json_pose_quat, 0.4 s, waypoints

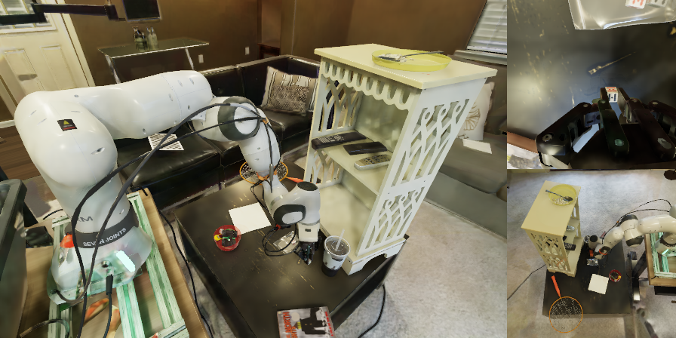R 571 -100 32, 0 -18 -98, 100 7 -1, 15. Camera 82 -498 900, 42 70 -58, 85 -52 -1
{"arm": {"position": [0.571, -0.100, 0.032], "rotation": [0.063, 0.678, 0.729, -0.066], "gripper": 0.015}}

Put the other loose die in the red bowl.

{"arm": {"position": [0.454, 0.015, 0.092], "rotation": [0.028, 0.492, 0.869, -0.043], "gripper": 0.000}}
